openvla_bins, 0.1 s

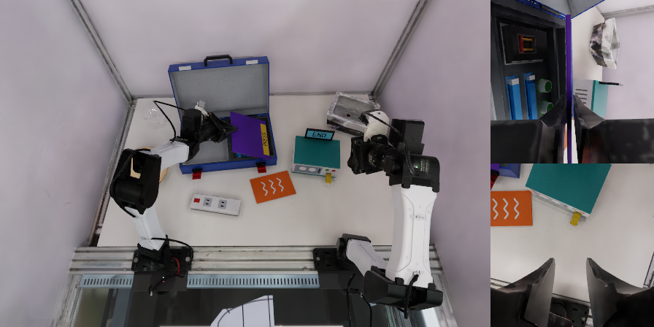R 320 -10 777, -16 -23 96, 97 -23 11, 32. L -48 -132 1033, 63 -42 65, 47 -47 -75, 5. Camera 962, -3 -50 -86

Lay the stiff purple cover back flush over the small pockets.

128 128 128 128 128 128 100 128 128 129 128 128 128 0
